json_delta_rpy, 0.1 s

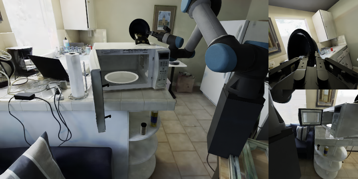R 633 -445 981, 94 -28 19, -22 -93 -30, 12. Camera 251 767 1028, 35 -84 -42, -92 -39 3

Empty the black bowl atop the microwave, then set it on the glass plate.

{"arm": {"position": {"x": 1.9, "y": -2.0, "z": 0.0}, "grip": 0.00}}
